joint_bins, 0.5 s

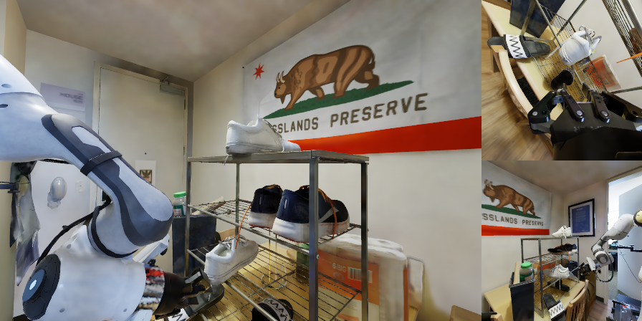R joints -20 -7 6 -153 124 147 -17, 516 -74 265, 82 26 -50, 56 -49 66, 44. Camera 264 -516 594, 65 76 3, 76 -65 2

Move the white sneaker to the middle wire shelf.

138 66 129 124 98 150 231 183
